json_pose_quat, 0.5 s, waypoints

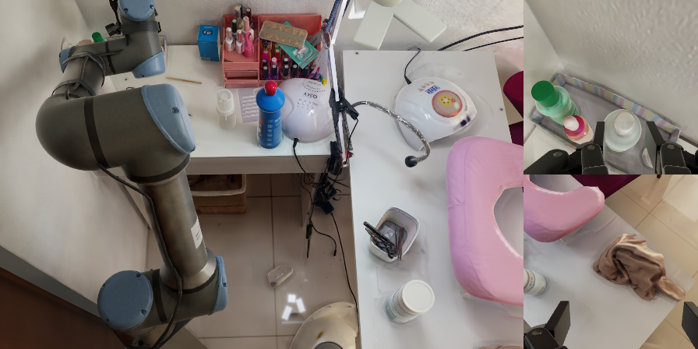R 379 -368 418, 47 -2 -88, -2 -100 1, 88. L 458 893 163, 14 56 -82, 97 -23 0, 35. Camera 67 -23 1240, 29 30 -91, 72 -70 0
{"right": {"position": [0.379, -0.368, 0.418], "rotation": [0.008, 0.970, -0.010, 0.244], "gripper": 0.088}, "left": {"position": [0.458, 0.893, 0.163], "rotation": [0.187, -0.747, -0.592, -0.239], "gripper": 0.035}}

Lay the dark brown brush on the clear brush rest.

{"left": {"position": [0.446, 0.787, 0.162], "rotation": [0.079, -0.683, -0.718, -0.106], "gripper": 0.033}}
